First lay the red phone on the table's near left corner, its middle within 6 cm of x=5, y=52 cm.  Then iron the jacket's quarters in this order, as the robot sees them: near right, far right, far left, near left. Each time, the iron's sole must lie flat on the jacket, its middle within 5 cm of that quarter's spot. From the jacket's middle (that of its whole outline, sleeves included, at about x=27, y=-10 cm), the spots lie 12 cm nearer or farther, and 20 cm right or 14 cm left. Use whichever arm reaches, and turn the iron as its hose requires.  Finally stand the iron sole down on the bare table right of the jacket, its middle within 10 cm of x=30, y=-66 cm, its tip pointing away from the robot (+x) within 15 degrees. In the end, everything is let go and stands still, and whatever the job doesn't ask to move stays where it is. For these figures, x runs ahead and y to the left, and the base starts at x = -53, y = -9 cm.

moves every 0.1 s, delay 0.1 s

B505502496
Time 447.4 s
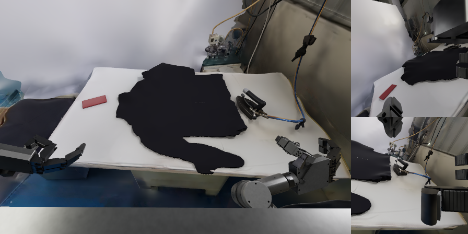C550 R610635327501534594406469513124e589635235 L394632331499533594600501501129e357619254 E500550

B509504494
B514505492
B517507492
B519507491
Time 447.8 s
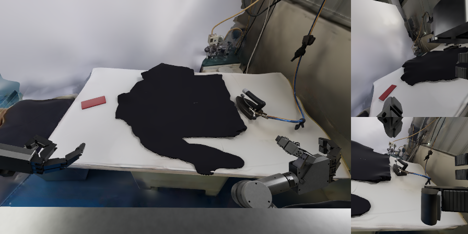C550 R610635327501534594406469513124e588635235 L394632332499534594600501501128e357619255 E500550

B519507491
B519507491
B519507490
B519508490
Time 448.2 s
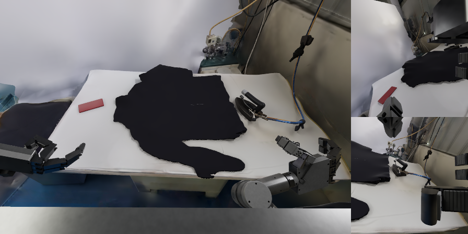C550 R605631324501534594406469512124e584632232 L389629328499534594600501501128e353616251 E500550

B519508491
B519508491
B519508491
B519508490
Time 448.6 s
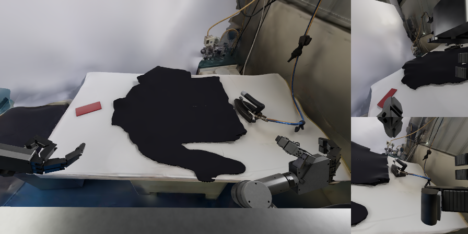C550 R610627322501534594406469512124e589627231 L394624326498534594600501501128e358611249 E500550

B520508490
B520508490
B520507491
B519507491
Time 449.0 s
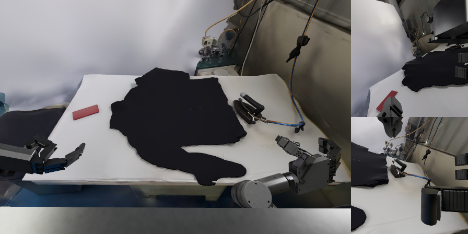C550 R608629326501534594406469512124e588629235 L392626329498534594600501502128e357613252 E500550

B519507491
B519508491
B519508490
B519508490
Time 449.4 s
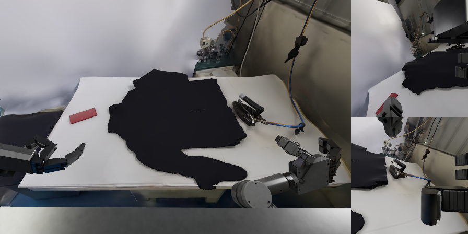C549 R608628330499534594405469510124e589628237 L392625329497534594600501503128e358613251 E500550

B519508490
B519508490
B519508491
B519508491
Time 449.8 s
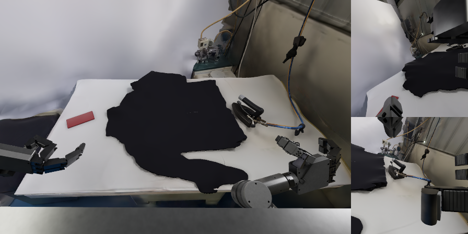C550 R610630324501534594406469512124e589631232 L394628327498534594600501501128e358615250 E500550

B519507491
B519507491
B519507490
B519508490
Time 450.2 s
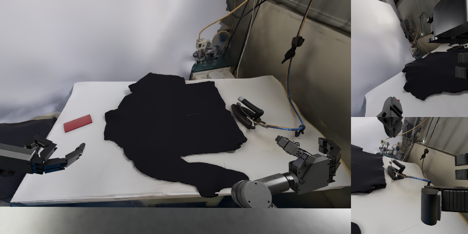C550 R608631328502534594406469513124e586632236 L392629334500534594600501500128e355616257 E500550

B519508490
B519508490
B519508491
B519508491
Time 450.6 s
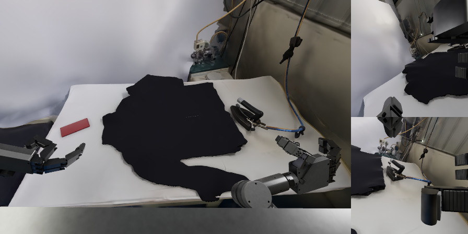C550 R611633327500534594406469512124e591634236 L395631330498534594600501502128e359618252 E500550

B519508491
B519508491
B519508490
B514506493
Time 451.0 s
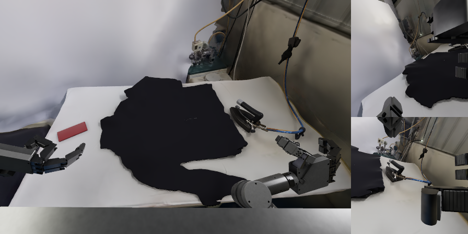C551 R607630324501534594406469512124e587631232 L391628328499534594600501501128e355615250 E500550

B510504495
B505503497
hold
hold
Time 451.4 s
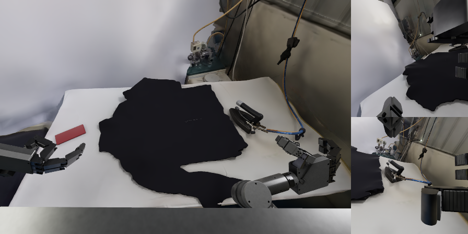C550 R607630325501534594406469512124e586631233 L391628328499534594600501501128e355615251 E500550

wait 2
L500500502500499499500e501501500
L499498509501496498500e503502501
L498495519502492495500e506504502
L496492528503488492500e509506503
L492490536504484490500e513508504
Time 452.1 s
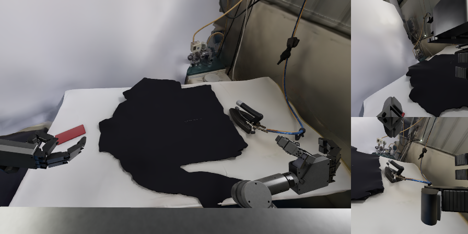C550 R607630325501534594406469512124e586631233 L390627334492532594599496509128e357616252 E500550

L488488542504481488500e516509506
L483486546504478486500e519510507
L477486548504475484500e521510508
L471489549503473481500e523510508
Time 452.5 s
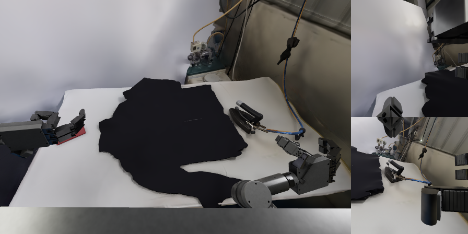C550 R607630325501534594406469512124e586631233 L384621352470530591590476537128e364620254 E500550

L465493547501472479500e525509511
L459498544500472478500e527508512
L456505539499471478500e528507513
L454513534498471477500e530506512
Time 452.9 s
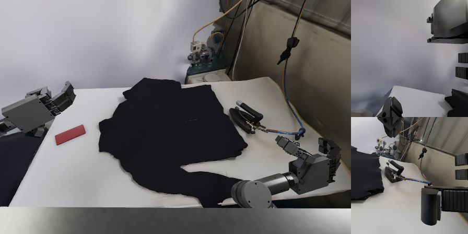C550 R607630325501534594406469512124e586631233 L369619371446542573556453568128e374624258 E500550

L455522527496471475500e531504513
L459531521494472474500e532503513
L465539514493473475500e532501513
L473546509492475476500e532499513
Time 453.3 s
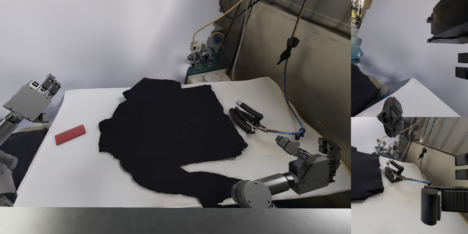C550 R607630325501534594406469512124e586631233 L351630382441567545504447585128e387625264 E500550

L481551503491477476500e530498512
L490553499490478476500e529496511
L499554495490480478500e528495511
L507552493490483480500e526495510
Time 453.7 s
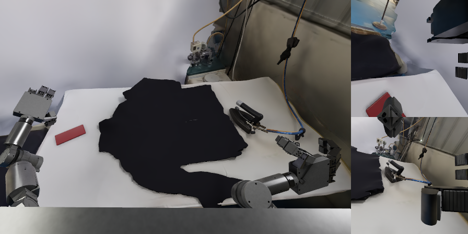C550 R607630325501534594406469512124e586631233 L343651383458589516459466585128e399624268 E500550

L512548491490486482500e522494509
L516542490491488484500e520494507
L517536491492490486500e517495506
L516529492493492489500e513495505
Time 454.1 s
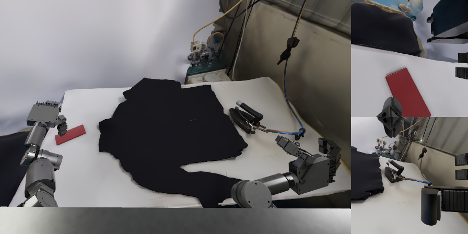C550 R607630325501534594406469512124e586631233 L348670379481598496437491577127e409622272 E500550

L513520494495494493500e510496504
L508512497497497496500e506498502
L503504499e502499501
hold
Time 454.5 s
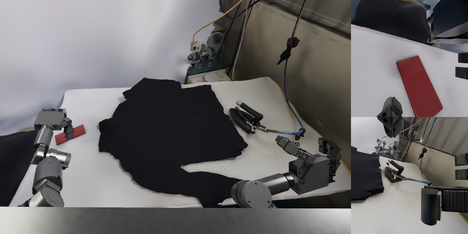C550 R607630325501534594406469512124e586631233 L352678377491599489431502572127e412621273 E500550

hold
hold
hold
L500507501500500500460
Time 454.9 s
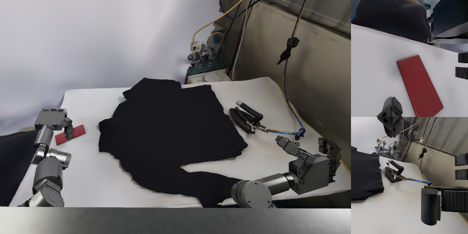C550 R607630325501534594406469512124e586631233 L353678377491599489431502572127e412620274 E500550

L500512501500500500460
L500513502501499499514
L500513503
L501513503
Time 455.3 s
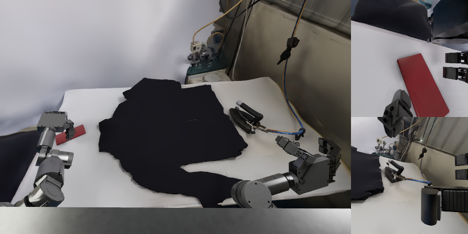C550 R607630325501534594406469512124e586631233 L352683377490599488431502572085e412619277 E500550

L500513503
L499510502
L500506501
L500504500500499500496
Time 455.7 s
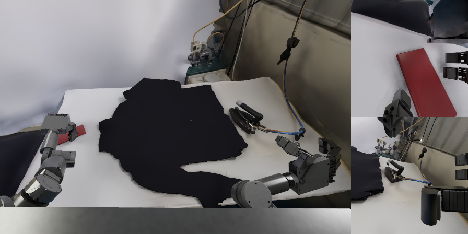C550 R607630325501534594406469512124e586631233 L353688378491599489431502572085e410616280 E500550

L500505500
L500504501500500499494
L500503501
L500503500500500500495
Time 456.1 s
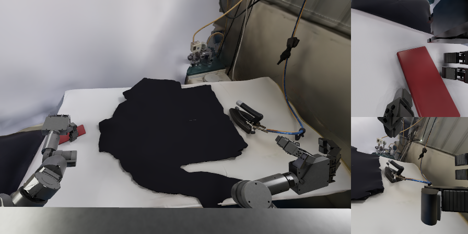C550 R607630325501534594406469512124e586631233 L352689378492599489430502571076e409616282 E500550

L500502500
L500502500
L500502500
L500501500500500500495
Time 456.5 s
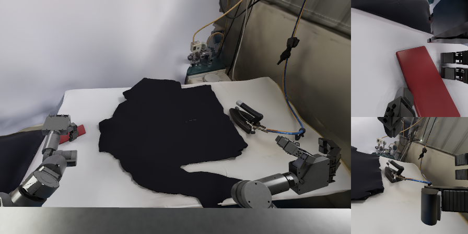C550 R607630325501534594406469512124e586631233 L352690378491599489430502572071e408615282 E500550

L500501500500500500495
hold
L500501499500500500506
hold
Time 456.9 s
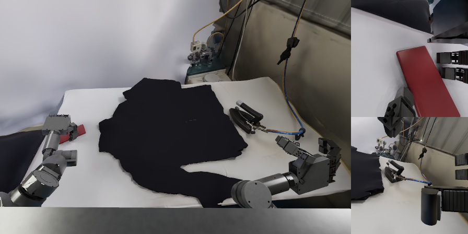C550 R607630325501534594406469512124e586631233 L352690379491599490430501572066e408615283 E500550

hold
hold
L500500500500500500486
L500500500500500500486
L500501500500500500493
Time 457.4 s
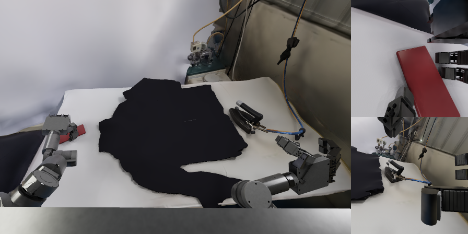C550 R607630325501534594406469512124e586631233 L352690378491599490430501572065e408615282 E500550

L500500500500500500493
L501500500500500500493
hold
hold
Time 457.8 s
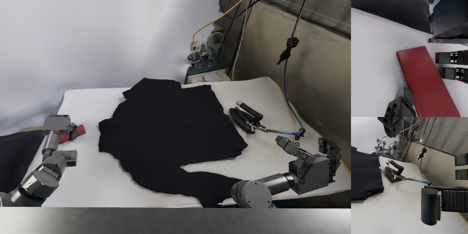C550 R607630325501534594406469512124e586631233 L352690378491599490430501571065e408615282 E500550

L500494500
L499488500
L500486500
L501485501
L500485500
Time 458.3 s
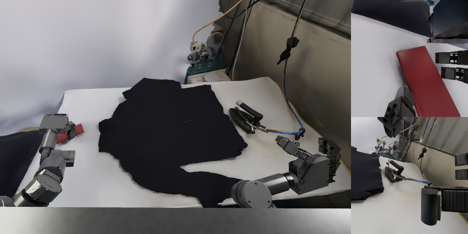C550 R607630325501534594406469512124e586631233 L352686378492599489429502571065e410617280 E500550

L500486500
L500486500
L500486500
L500492500
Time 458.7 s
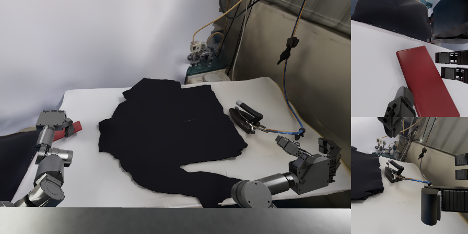C550 R607630325501534594406469512124e586631233 L352680378492599489430502571065e412619276 E500550

L500498500
hold
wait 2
L497502496e498503497
L486507481501499501490e494510486
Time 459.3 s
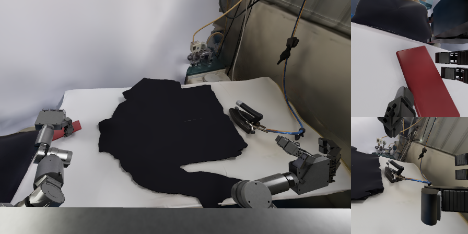C550 R607630325501534594406469512124e586631233 L352679377492599489430502571065e412620274 E500550

L475513463e490518471
L468515447502500502490e485523457
L465512435502503504504e481524445
L471508429502506503500e478521435
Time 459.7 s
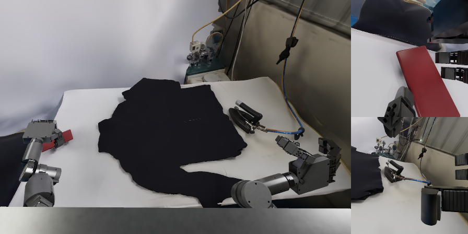C550 R607630325501534594406469512124e586631233 L342683361490599492430499571065e408626261 E500550

L480502427501509503490e477515429
L492497430499512502490e477508427
L505494435498515501490e478500430
L514493443497516500490e479493436
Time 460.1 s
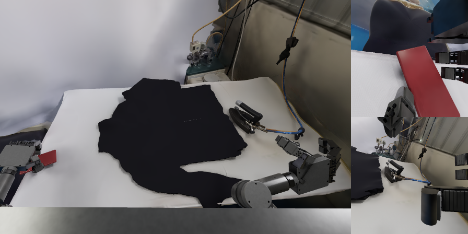C550 R607630325501534594406469512124e586631233 L336683332487599495441496581065e398632233 E500550

L519494452496515498490e482490447
L518495464496512498490e486490461
L512497478497507499490e492493477
L505499492499503500490e497497491
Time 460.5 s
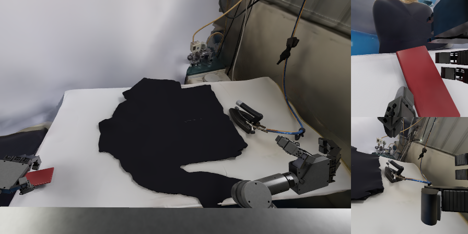C550 R607630325501534594406469512124e586631233 L343681314488599492457502590065e392628213 E500550

hold
hold
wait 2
L500506500
L500512500
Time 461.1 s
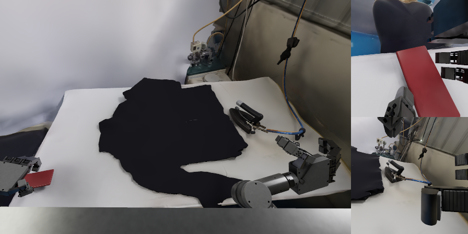C550 R607630325501534594406469512124e586631233 L343681313487599492459502591065e391628211 E500550

L500514500
L500514500
L500514501
L500508501
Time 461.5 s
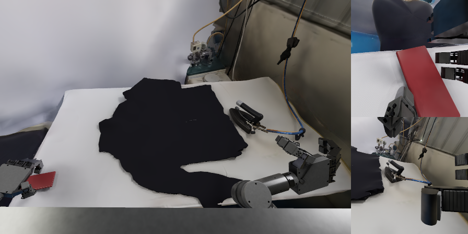C550 R607630325501534594406469512124e586631233 L342686313487599492459502591065e392629214 E500550

L500503501
L500503500
L500503500
L501503500
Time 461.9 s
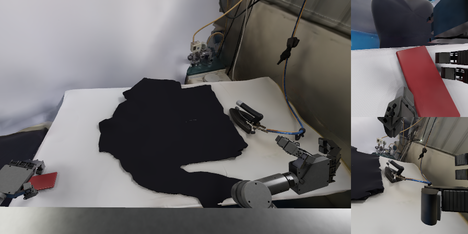C550 R607630325501534594406469512124e586631233 L343688313487599492459502591065e392629215 E500550

L501502500500500500533
L500501500500500499533
L500501500500500500521
L500500500
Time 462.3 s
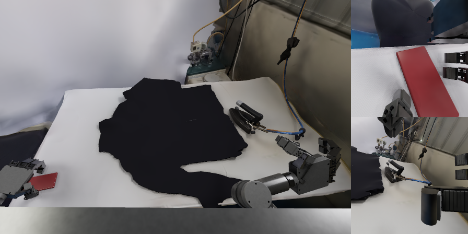C550 R607630325501534594406469512124e586631233 L343689313488599492459502591083e392629216 E500550

hold
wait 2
L500494500
L500488501
L499487500
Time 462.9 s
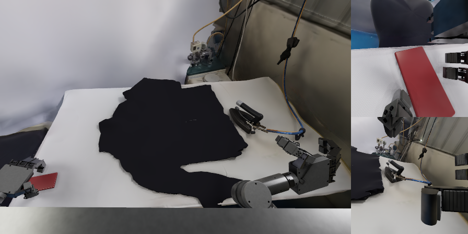C550 R607630325501534594406469512124e586631233 L343687313488599493459502591085e392629215 E500550

L500487499
L500486499
L499486500
L499487500
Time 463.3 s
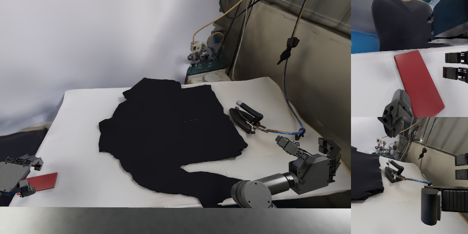C550 R607630325501534594406469512124e586631233 L344681313488599493459502591085e391628212 E500550

L500487500
L500492499
L499498499
hold
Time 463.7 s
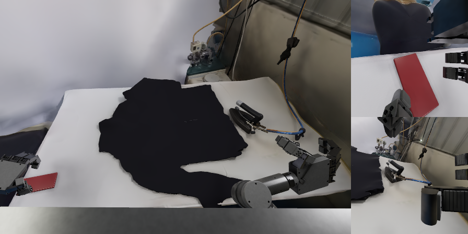C550 R607630325501534594406469512124e586631233 L344677313488599493459502591085e390627210 E500550

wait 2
B501505506
B502509512
B502513517
B502515519
B502516521
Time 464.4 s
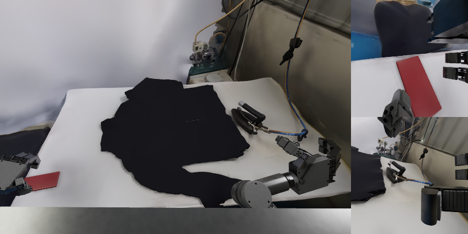C550 R609632324501534594406469512124e588633232 L345679313488599492459502591085e392629209 E500550

B502516521
B502516521
B502516521
B502516521
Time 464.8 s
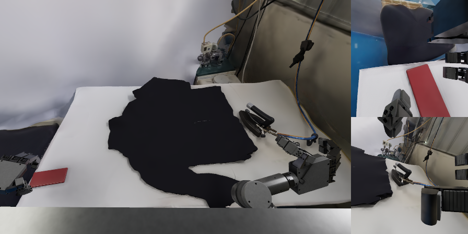C550 R606629325501534594406469512124e586630233 L343676313488599492459502591085e390626210 E500550

B503516521
B503516522
B503516522
B502516522
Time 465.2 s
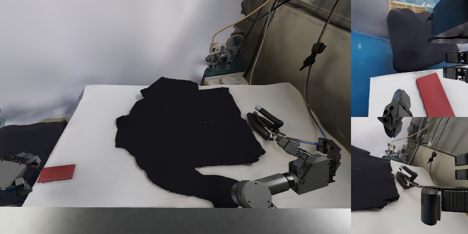C550 R607630327500534594406469512124e587631235 L343677314488599492459502591085e391627211 E500550

B502516521
B502516521
B502516521
B503516521
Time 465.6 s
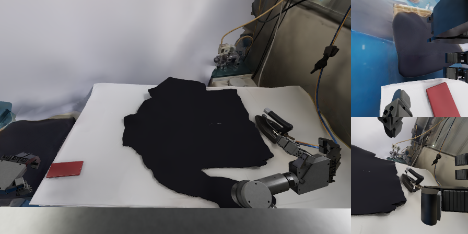C549 R609631326501534594406469512124e589631234 L346677314488599492459502591085e393627211 E500550

B503516522
B503516522
B503516522
B502516521
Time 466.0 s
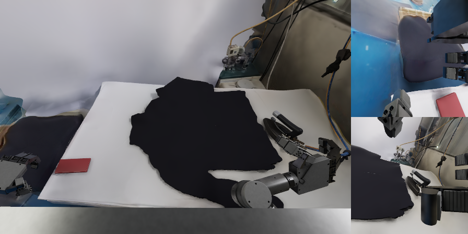C550 R607630325500534594406469512124e587631233 L344676312488599492459502591085e391627209 E500550

B502516521
B502516521
B502516521
B503516522
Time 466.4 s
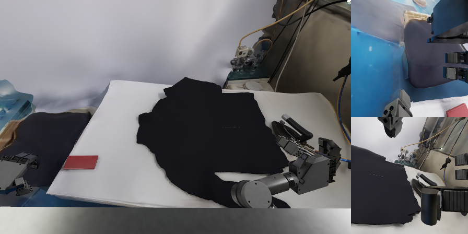C550 R606629327500534594406469512124e586630235 L343675314488599492459502591085e390626211 E500550

B503516522
B503516522
B503516521
B502516521
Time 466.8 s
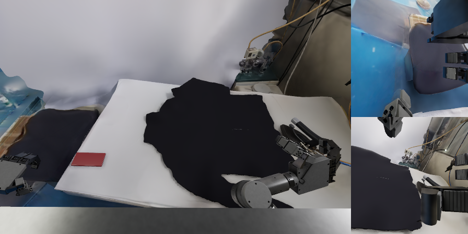C550 R605631325500534594406469512124e584632233 L341677312488599492459502591085e389628209 E500550

B502516521
B502516521
B502516522
B502516522
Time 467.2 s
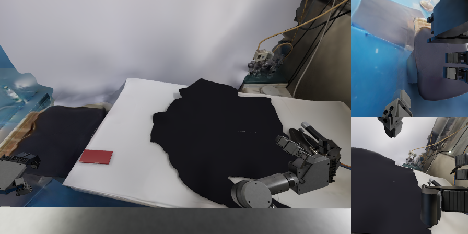C550 R604629327500534594406469512124e584630235 L341676314488599492459502591085e389626211 E500550

B502516522
B502515521
B502515521
B501515521
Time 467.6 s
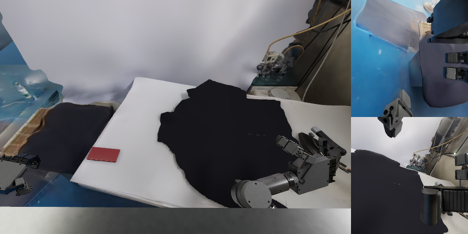C549 R607629327501534594406469512124e586630235 L343676315488599492459502591085e390626212 E500550

B501516521
B501516521
B501517522
B500516522
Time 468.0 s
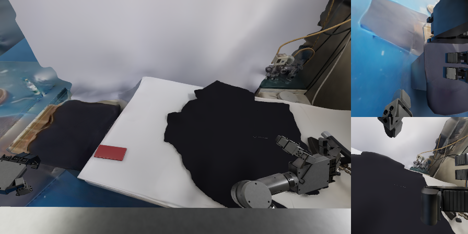C550 R606630324501534594406469512124e586630232 L343676312488599492459502591085e390626209 E500550

B500516522
B500516522
B500516522
B500517521
